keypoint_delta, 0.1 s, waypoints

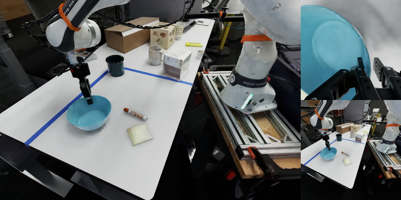R -269 491 527, 15 93 -34, -30 38 88, 24. Camera 535, 0 68 74, 100 -1 0

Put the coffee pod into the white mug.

R501494500503496489495505512
